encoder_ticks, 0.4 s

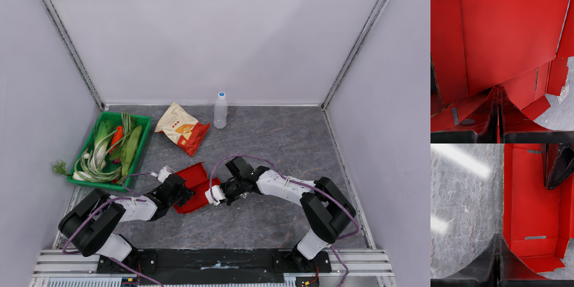R joints 41 94 53 -23 -40 -75, 211 -11 58, -18 71 -69, 84 47 26, 0. L joints -36 86 23 19 -9 -72, 258 92 16, 65 -32 -69, 37 -66 65, 0. Camera -160 16 981, 56 -2 -83, 0 -100 2
2518,3119,2646,1789,1594,1198,0,1633,3022,2313,2260,1946,1233,0

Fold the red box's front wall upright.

2524,3144,2597,1891,1605,1225,0,1633,3023,2311,2240,1944,1236,0
